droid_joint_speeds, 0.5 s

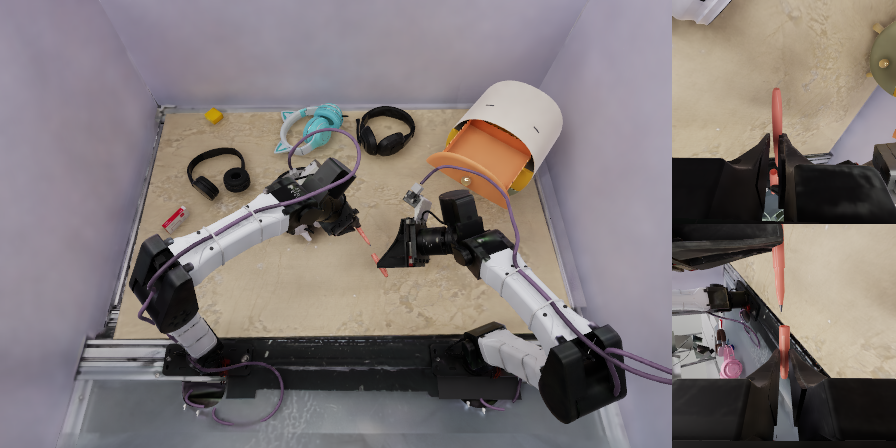R joints 21 62 40 -25 -47 27, 181 -91 161, 16 84 -51, 30 -53 -79, 9. L joints -48 95 82 -44 -5 -80, 270 -26 169, 41 -34 -84, 43 -74 51, 9. Camera -150 6 984, 46 1 -89, 0 -100 -1

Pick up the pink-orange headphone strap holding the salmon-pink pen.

[0.00, 0.00, 0.00, 0.00, -0.01, -0.01, 1.00, -0.03, -0.01, -0.01, 0.01, -0.02, -0.02, 1.00]
